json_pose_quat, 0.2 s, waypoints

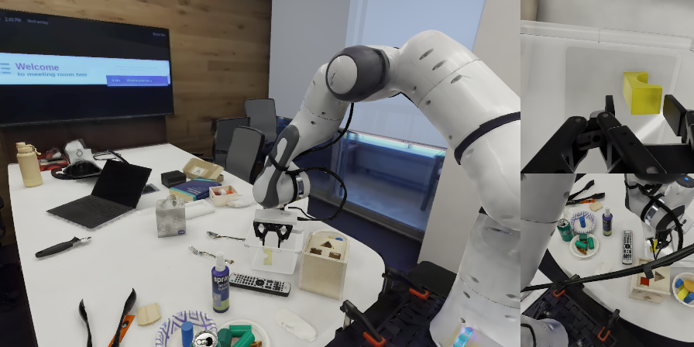R 607 -46 83, 2 1 -100, 72 70 2, 51. Camera -31 578 669, 71 -62 -33, -65 -76 3
{"arm": {"position": [0.607, -0.046, 0.083], "rotation": [0.008, 0.390, 0.921, 0.006], "gripper": 0.051}}

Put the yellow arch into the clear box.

{"arm": {"position": [0.598, -0.047, 0.157], "rotation": [-0.001, 0.390, 0.921, -0.001], "gripper": 0.050}}
